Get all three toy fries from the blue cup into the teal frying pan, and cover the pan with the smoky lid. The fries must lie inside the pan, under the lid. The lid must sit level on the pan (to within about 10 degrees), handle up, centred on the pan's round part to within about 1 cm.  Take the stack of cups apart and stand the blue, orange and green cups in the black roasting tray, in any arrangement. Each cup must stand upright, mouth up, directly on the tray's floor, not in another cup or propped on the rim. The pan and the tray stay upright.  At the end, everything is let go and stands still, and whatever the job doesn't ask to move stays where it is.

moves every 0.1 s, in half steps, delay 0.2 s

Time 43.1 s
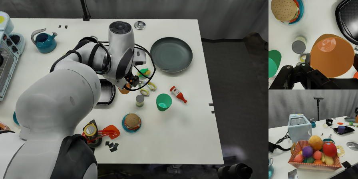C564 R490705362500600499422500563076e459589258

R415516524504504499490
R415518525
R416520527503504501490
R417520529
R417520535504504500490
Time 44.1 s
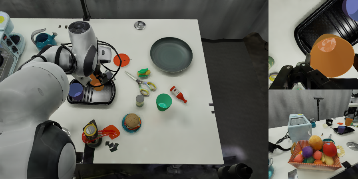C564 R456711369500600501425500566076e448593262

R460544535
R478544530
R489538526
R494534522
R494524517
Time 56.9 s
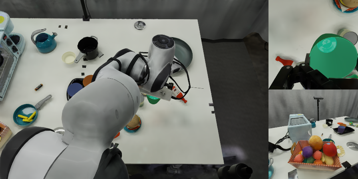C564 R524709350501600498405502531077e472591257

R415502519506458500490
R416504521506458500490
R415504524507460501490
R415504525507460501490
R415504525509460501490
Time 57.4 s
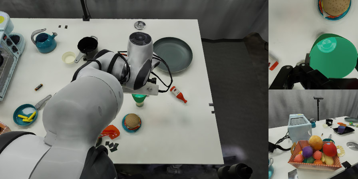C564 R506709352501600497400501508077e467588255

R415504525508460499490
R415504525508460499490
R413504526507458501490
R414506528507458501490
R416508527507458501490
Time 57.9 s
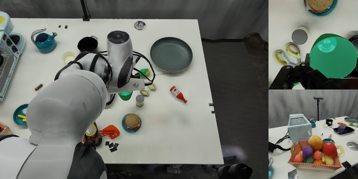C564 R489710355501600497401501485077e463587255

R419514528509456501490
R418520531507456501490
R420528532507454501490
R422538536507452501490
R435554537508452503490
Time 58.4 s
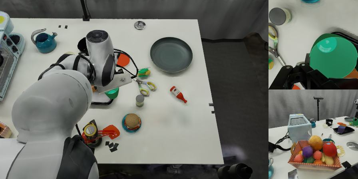C564 R473711358502600498408501460077e459587256

R450562537508456503490
R467560535508464503490
R483556533507474501490
R490548530505482502490
R495542530506486504490
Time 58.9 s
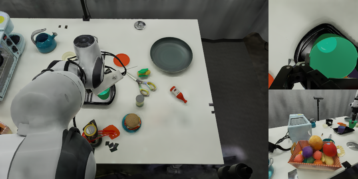C564 R462719359502600499421501439077e457590259

R494532533506490504490
R496528532506492504490
R495526530506494504490
R496528527506494504490
R496530527506496504490
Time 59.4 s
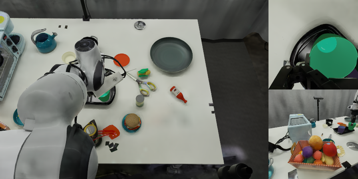C564 R462724359502600498424500435077e458593261

R496532527506496504490
R496526527506496504490
R498522527506496504490
R498516527508496503490
R499514529508496503490
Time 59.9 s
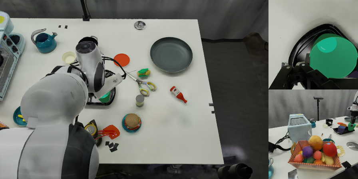C564 R462727359502600498424500435077e458594263

R499512529508496503490
R498512527508496503490
R498512522506496504490
R498508516
R497504510
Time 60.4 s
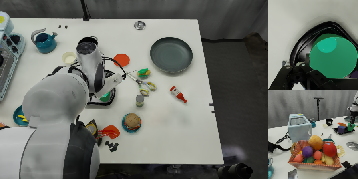C564 R462728361501600500425501434077e458595263

R498500505
R496498501
R497498499
hold
hold
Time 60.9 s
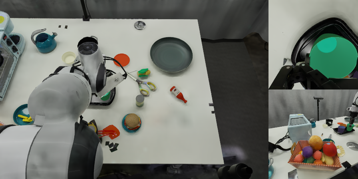C564 R462729363500600501425501433077e459597264

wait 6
R499498498498500501514
R499498498498500501511
R499498498498500501511
R499498498498500501506
R499472496
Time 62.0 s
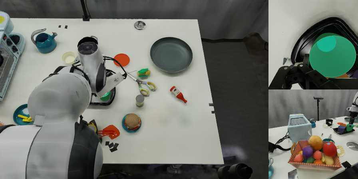C564 R461729363500600501425501433084e459597264

R498448494497502499500
R481440475497508499500
R462440455497514499500
R445456434497518499500
R432472417497520499500
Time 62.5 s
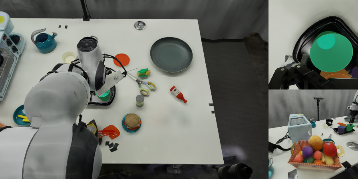C564 R461724363500600502425501434087e459594262

R429484410497520499500
R432490411499520498500
R435492414502520499500
R438494415504520499500
R439494417504520499460
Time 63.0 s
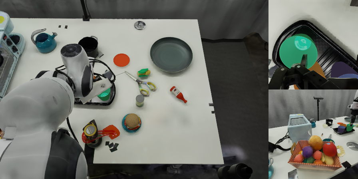C564 R449721351500600499419499441087e454587256

R439494417504520499460
R439496419504520499460
R439496419504520499470
R439496419504520499480
R439496419504520499489
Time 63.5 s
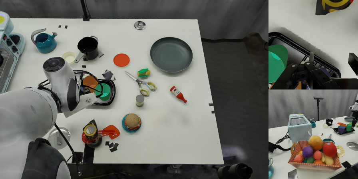C564 R437722338500600498414499450060e449581249

R440498421504520499500
R440498421506520498500
R441502422506520498500
R442504424506518498500
R462500444504514499500
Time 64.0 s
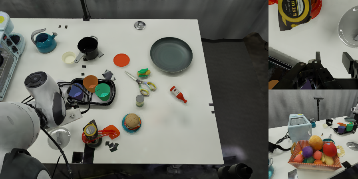C564 R425724324500600498409499459044e445578244

R467504451504514499500
R474504457506514498500
R472508457506514498500
R478506466506510498500
R483508473504508499500
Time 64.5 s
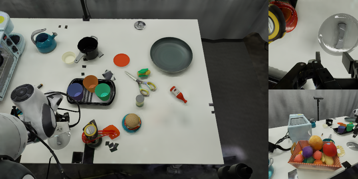C564 R416726314500600498406499466044e443576240

R489510478504508499500
R491512482504508499500
R491514484504508499500
R490516487504508499500
R488518487504508499500
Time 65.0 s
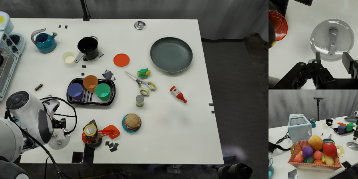C564 R413728310499600498405499470044e441576240

R489520489504506499500
R492520490504506499500
R495516493504504499500
R499512496504504499500
R499508498
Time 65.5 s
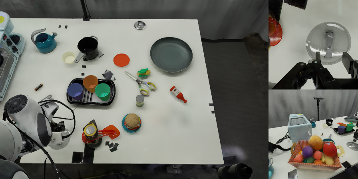C564 R411730308499600498404499473044e440577240

R499506498
R499506498
R499506498
R499506498
R502506499
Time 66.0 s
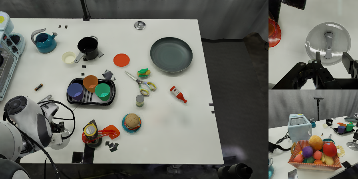C564 R411730308499600499403499474044e440577241

R503504501
R503502503
hold
hold
hold
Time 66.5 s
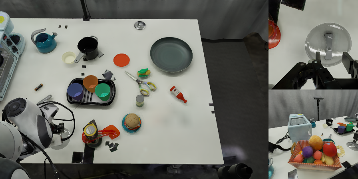C564 R411731307500600500403500475044e440577241

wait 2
R497510503502498499500
R496522506
R495540504502496499500
R495552504
R496560506
R497562508
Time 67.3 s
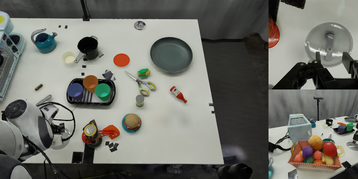C564 R411734308500600501404501473044e439578243

R497544510
R497526510
R497510510
R497502510
R497498508501500502460
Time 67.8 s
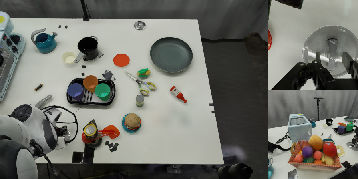C564 R411742307500600501404500472044e436583249

R498500505501500502460
R499500503500500500460
R500502500500500500468
R500502500500500500478
R500502500500500500486
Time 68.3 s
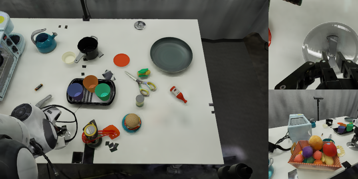C564 R410742308500600502404500473018e436584249

R500502500500500500487
R500502500500500500487
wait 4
R503494492497500499490
R507486486495502498490
R510462481493502499490
R513438478490502497490
R508410482493502499490
R502388488
R499406487
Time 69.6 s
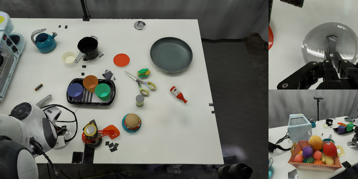C564 R411740308501600500404501473013e437582248

R503432480
R505460474
R508478471
R507484474494496502490
R506484476
